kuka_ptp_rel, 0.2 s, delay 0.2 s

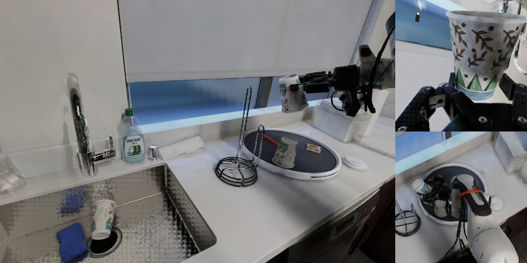R joints 19 -13 -30 -135 96 134 -134, 613 14 360, 74 63 -25, -67 73 -15, 64. Camera 131 559 469, 83 -36 -42, -37 -93 5

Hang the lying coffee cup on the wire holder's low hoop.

PTP_REL {A1 0.64, A2 2.59, A3 -0.45, A4 -1.10, A5 5.88, A6 -5.22, A7 -2.47}
GRIP(63.1)
